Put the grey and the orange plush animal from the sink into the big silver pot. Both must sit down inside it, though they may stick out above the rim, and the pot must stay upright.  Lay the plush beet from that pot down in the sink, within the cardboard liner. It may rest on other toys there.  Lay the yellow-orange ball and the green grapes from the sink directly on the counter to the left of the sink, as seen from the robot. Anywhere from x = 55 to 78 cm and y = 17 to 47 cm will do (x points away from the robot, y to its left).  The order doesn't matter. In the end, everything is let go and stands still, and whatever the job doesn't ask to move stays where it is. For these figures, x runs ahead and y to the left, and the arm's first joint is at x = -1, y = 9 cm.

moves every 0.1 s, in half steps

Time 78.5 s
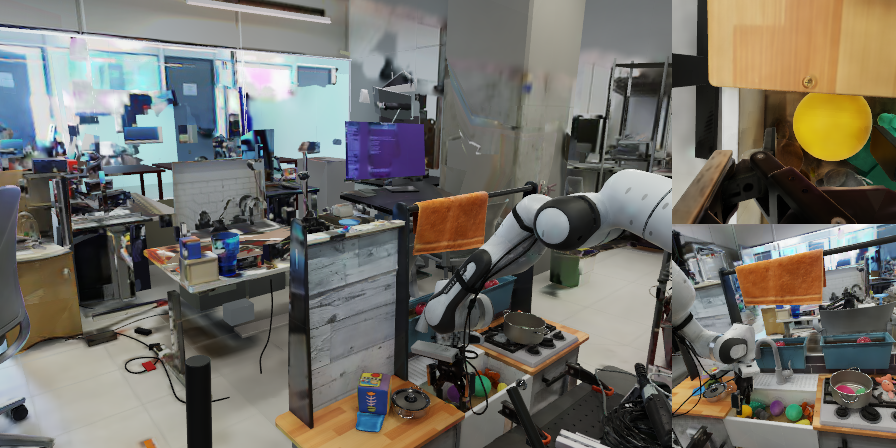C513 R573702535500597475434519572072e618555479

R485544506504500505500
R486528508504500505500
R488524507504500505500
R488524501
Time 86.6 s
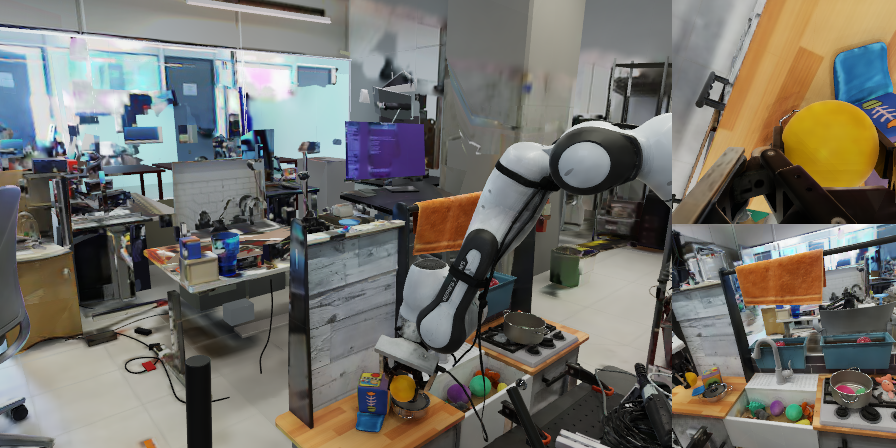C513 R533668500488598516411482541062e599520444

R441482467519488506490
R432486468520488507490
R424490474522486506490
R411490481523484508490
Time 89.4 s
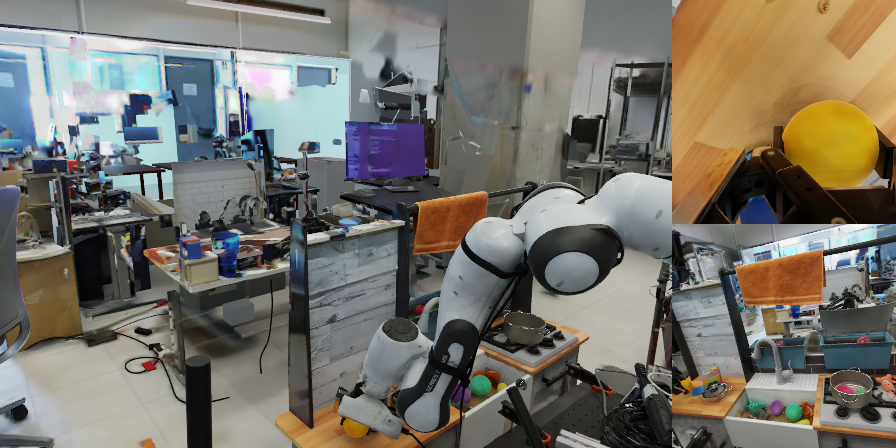C513 R505687495476590537407468516062e583549427

R496504498
hold
hold
R500496503
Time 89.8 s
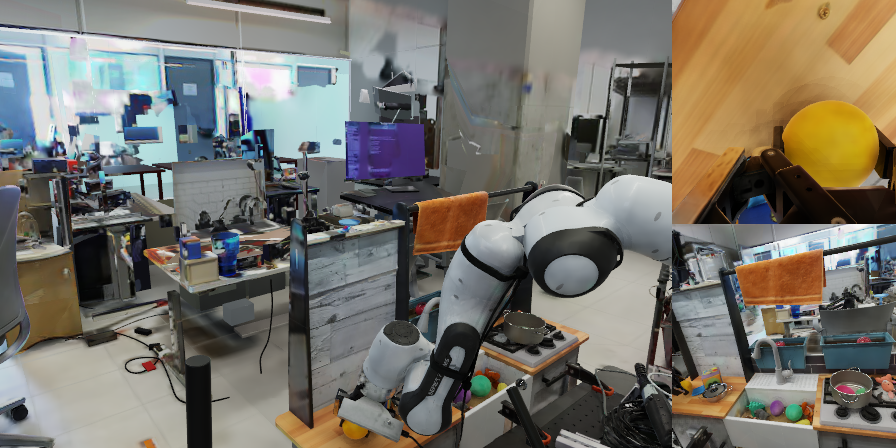C513 R505687495475590537407467515062e582550428

hold
hold
hold
hold
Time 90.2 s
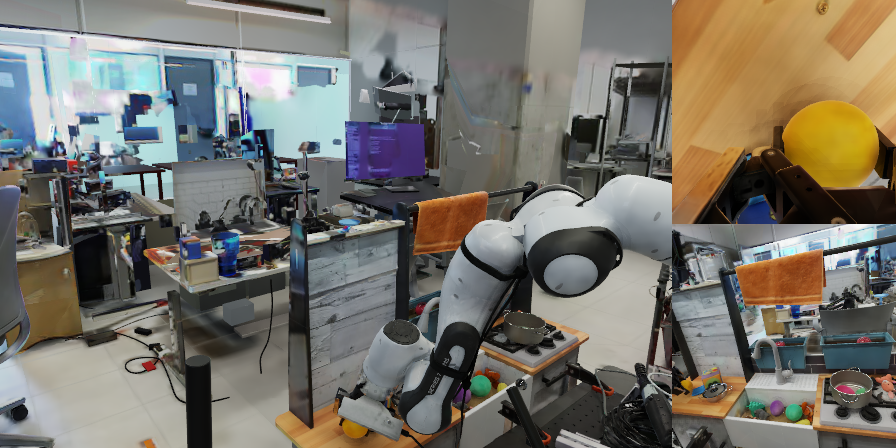C513 R505687495475589537407467516062e582550428

R502498496
R502498496
R502498496499500498514
R502498496499500498513
R502498496499500498513
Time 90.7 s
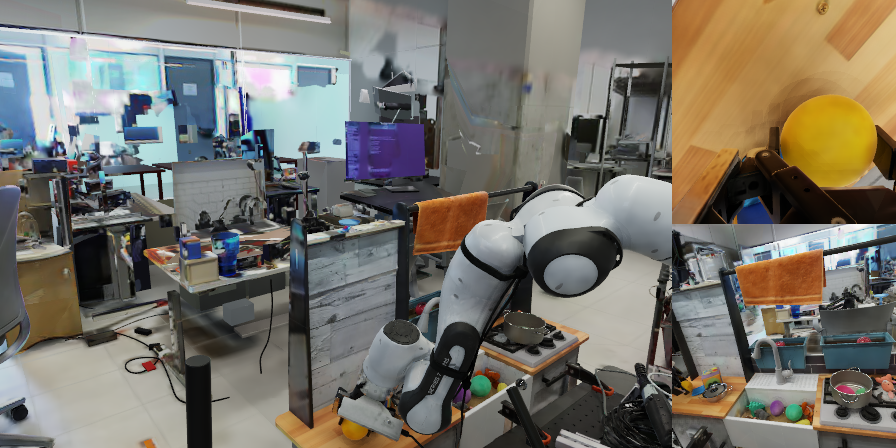C513 R505687495475589537407467515071e582550428

R502498496499500498507
R502498496
R502498496
R502498496
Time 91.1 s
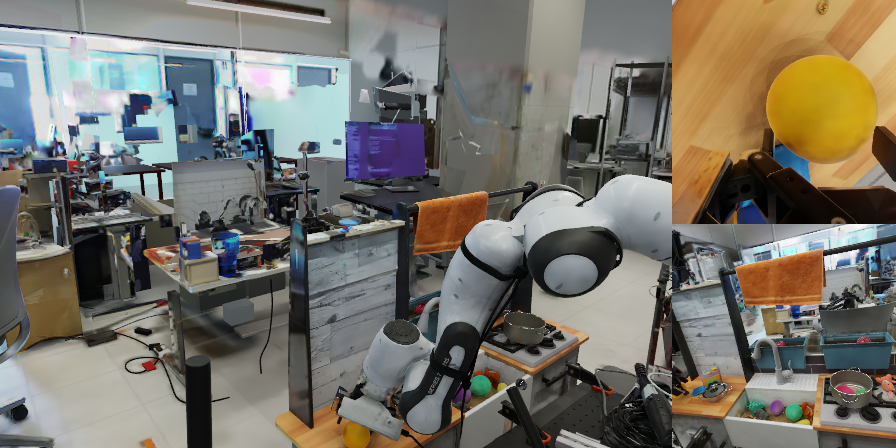C513 R505687495475589537407467515075e583550428

hold
R502500496
R503500498
R503500498
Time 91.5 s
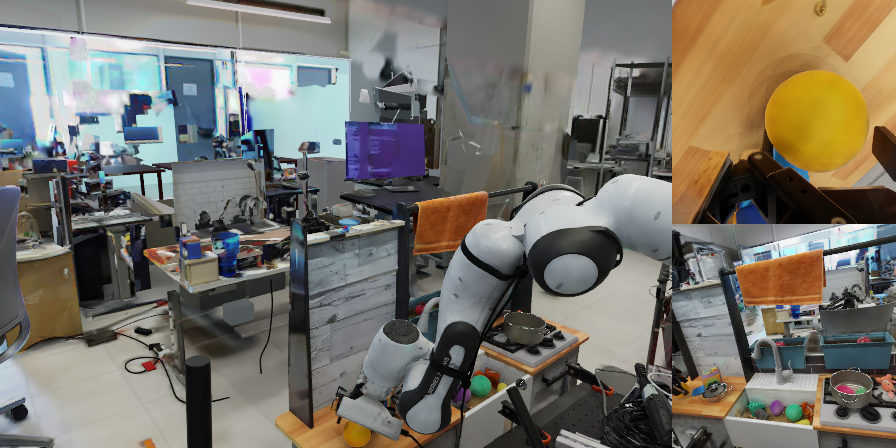C513 R504687495475590537407467516075e583549428

R503462498
R503424500
R531408505498504504500
R560406511496508505500
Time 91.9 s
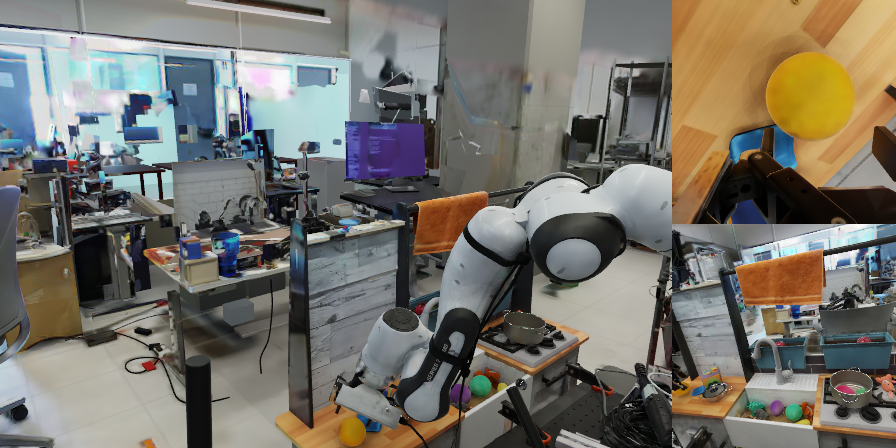C513 R504679496474589537407466517075e584543428

R591438515494514509500
R607466521491518514500
R611488523491520519500
R585496517492516516500
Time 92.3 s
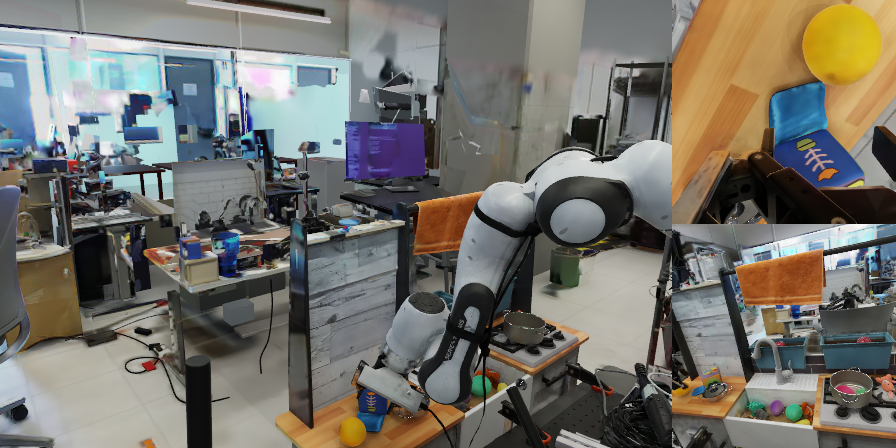C513 R518674499473590535411463526075e588533432

R578498522495518516472
R573496526493518518472
R581494533493522520475
R565494532495518516486
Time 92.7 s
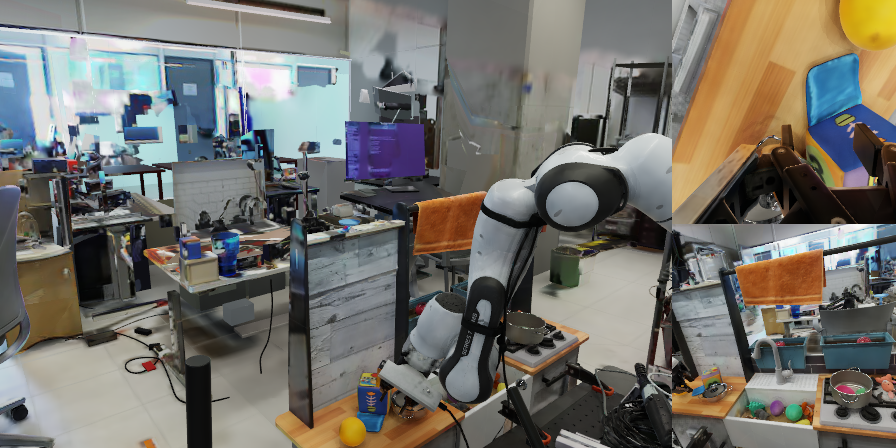C513 R529675501470589534416459535048e592530440

R568494539496518518500
R569494544496520518500
R578496549494520519500
R562496541496516515500
